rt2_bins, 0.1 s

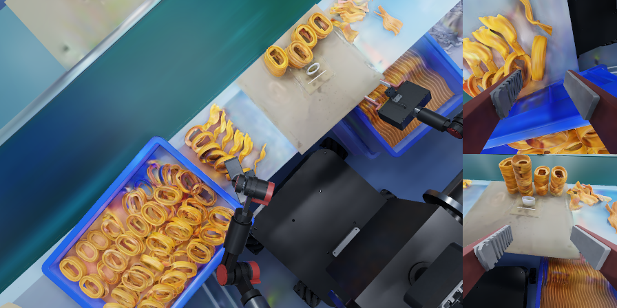R 308 -403 137, 77 0 -64, 1 -100 0, 70. L 446 121 119, 2 -3 -100, -90 43 -3, 47. Camera 486 121 1530, 2 -3 -100, -73 -68 0

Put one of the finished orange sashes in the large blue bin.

0 128 128 128 128 128 128 0 127 127 127 128 128 126 87
